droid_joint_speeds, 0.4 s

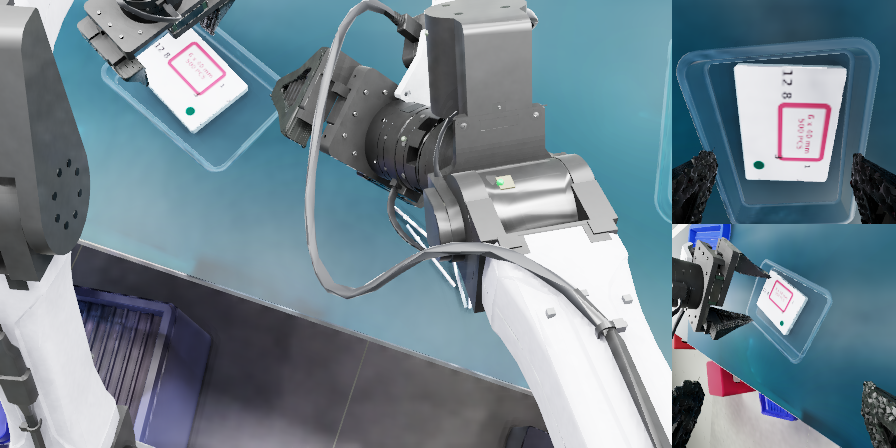R joints 29 91 65 -21 -28 41, 332 95 163, 30 70 -65, 10 -70 -70, 94. L joints 14 122 100 -68 0 -48, 396 281 60, -1 0 -100, 88 -48 -1, 82. Camera 97 7 699, 27 10 -96, 33 -94 0

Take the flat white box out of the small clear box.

[0.00, 0.00, 0.00, 0.00, 0.00, 0.00, 0.00, -0.01, 0.02, -0.21, 0.25, -0.01, 0.00, 0.12]
